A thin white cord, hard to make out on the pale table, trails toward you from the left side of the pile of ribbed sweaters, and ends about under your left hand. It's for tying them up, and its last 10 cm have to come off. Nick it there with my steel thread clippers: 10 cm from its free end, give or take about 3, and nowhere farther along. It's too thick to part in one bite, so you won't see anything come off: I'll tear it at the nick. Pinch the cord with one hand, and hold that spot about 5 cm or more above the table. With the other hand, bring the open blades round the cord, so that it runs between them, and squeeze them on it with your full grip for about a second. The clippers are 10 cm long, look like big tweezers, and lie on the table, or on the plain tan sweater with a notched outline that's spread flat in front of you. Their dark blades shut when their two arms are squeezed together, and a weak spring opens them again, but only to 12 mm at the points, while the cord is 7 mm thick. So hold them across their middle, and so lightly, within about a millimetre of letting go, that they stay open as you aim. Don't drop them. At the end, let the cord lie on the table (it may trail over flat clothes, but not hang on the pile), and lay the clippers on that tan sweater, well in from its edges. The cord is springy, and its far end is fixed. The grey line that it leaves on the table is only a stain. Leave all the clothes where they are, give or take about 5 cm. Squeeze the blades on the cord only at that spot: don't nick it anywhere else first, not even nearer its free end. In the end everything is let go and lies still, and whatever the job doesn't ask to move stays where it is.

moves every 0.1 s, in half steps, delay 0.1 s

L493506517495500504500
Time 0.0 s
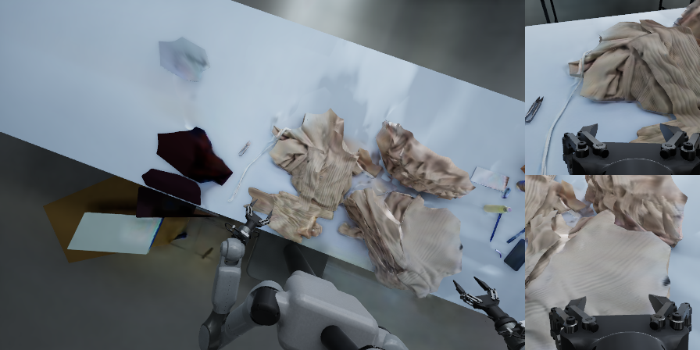C585 R711767164490582556599501516090e656712054 L502803241547559565581500441089e450760107

L485512537492500507500
L476516565487500511500
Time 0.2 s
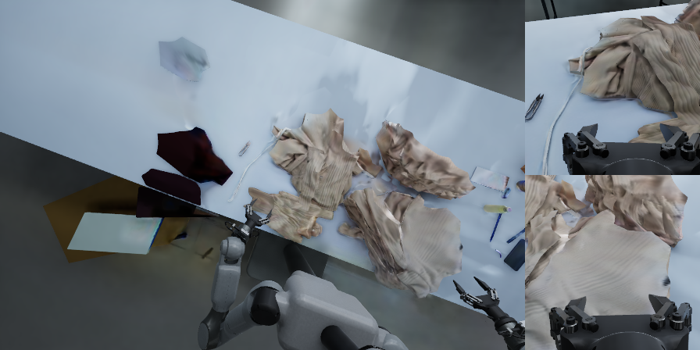C585 R711767164490582556599501516090e656712054 L501804243546562564581500441089e447760111

L469524581481500513500e338392667
L460536592476504521500
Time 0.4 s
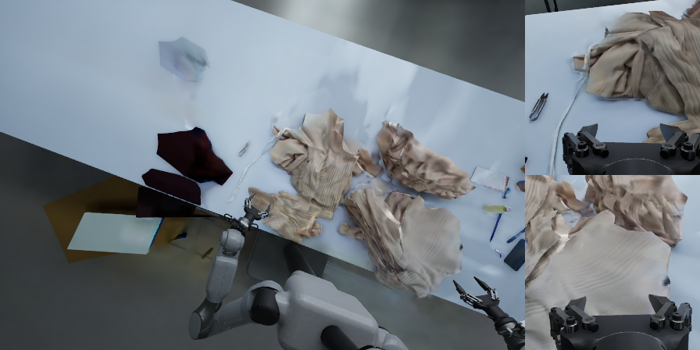C585 R711767164490582556599501516090e656712054 L499805251544566561581499442089e436756124

L450544600473502524500
L447540610474502524483
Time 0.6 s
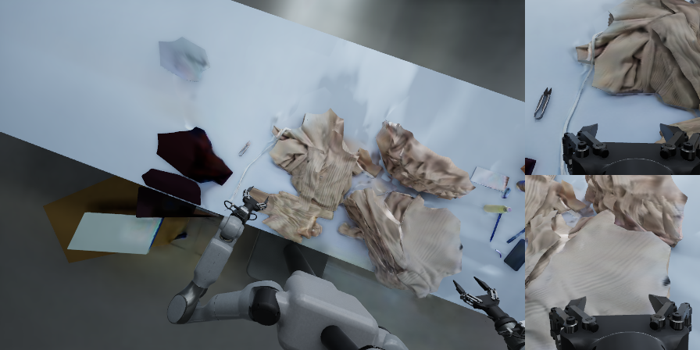C585 R711767164490582556599501516090e656712054 L496809260540574553581499441089e422742145

L446540612474500524483
L443540615473498524472e519392693
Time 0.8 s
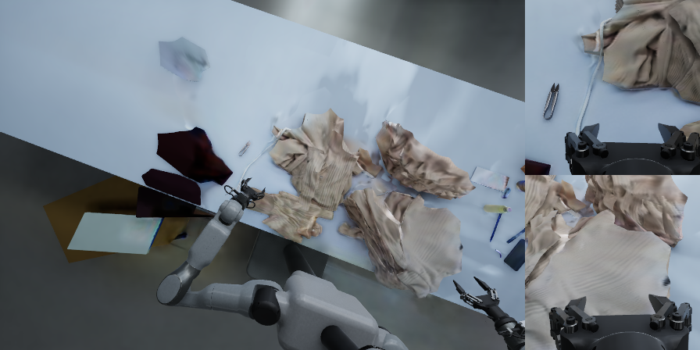C585 R711767164490582556599501516090e656712054 L492813270535582546580499440080e418729167

L444540619479500520481
L466524571484500514488
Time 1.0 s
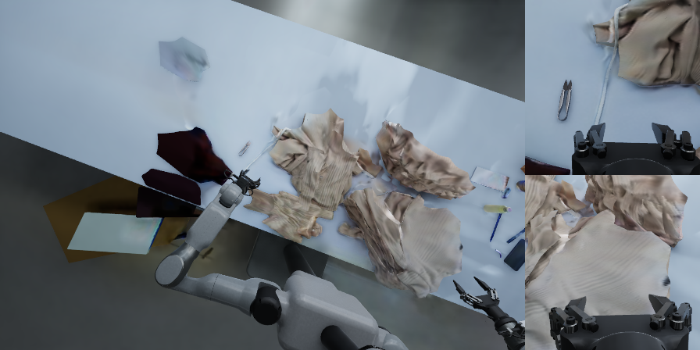C585 R711767164490582556599501516090e656712054 L488816282529588538580500439064e419719185

L457520570481496517480
L455528590472498523483e625356683
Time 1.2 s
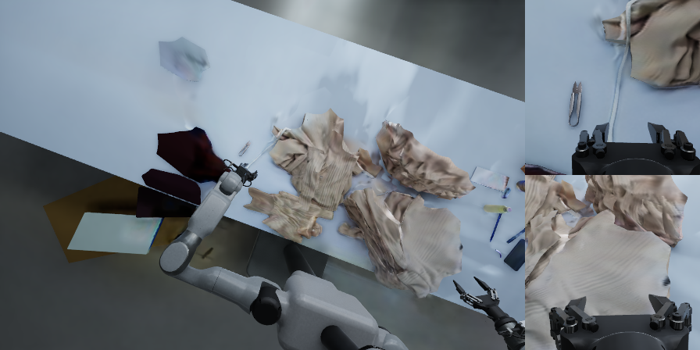C585 R711767164490582556599501516090e656712054 L485820288526591533579499439055e425714198

L435522631474500530488e672368703
L412522641478498533500
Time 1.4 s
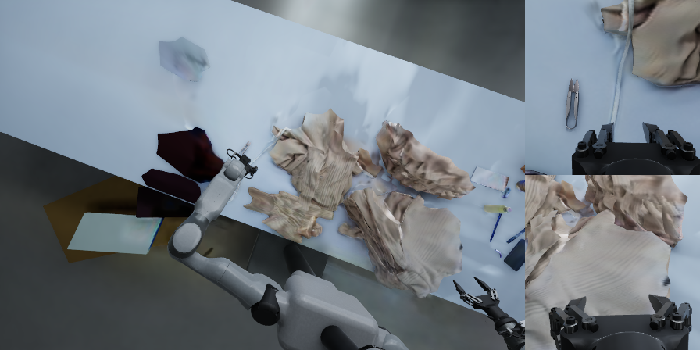C585 R711767164490582556599501516090e656712054 L484822296521595522579497438042e437702215

L431542605479496524500
L448546588485496518500
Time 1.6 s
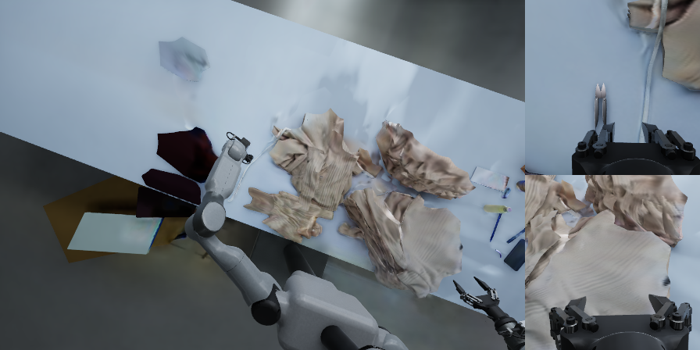C585 R711767164490582556599501516090e656712054 L478825308512598513579499438041e454699230

L467552552493498511500e592558557
L480556528500498506500e557546531
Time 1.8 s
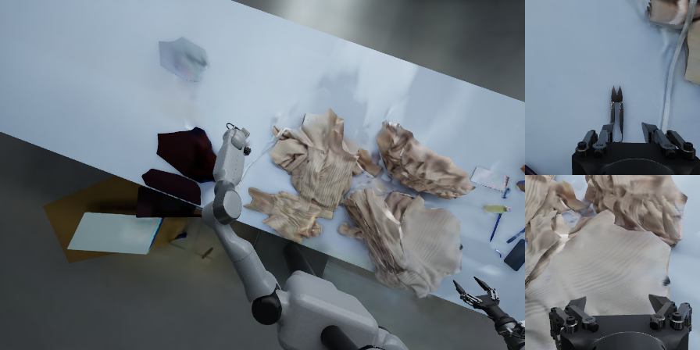C585 R711767164490582556599501516090e656712054 L475831315508599508579499439041e465704238

L483546506
L489534500
